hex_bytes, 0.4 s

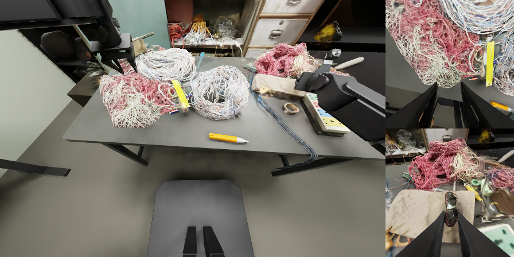R 485 319 434, 25 53 81, 96 0 -29, 24. L -231 219 377, -3 98 17, 98 -1 20, 45. Base. Camera 396, -1 86 51, 100 1 0

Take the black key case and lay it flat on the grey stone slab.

76F8668577D97F57E9CF98008008008008008008B3800800800
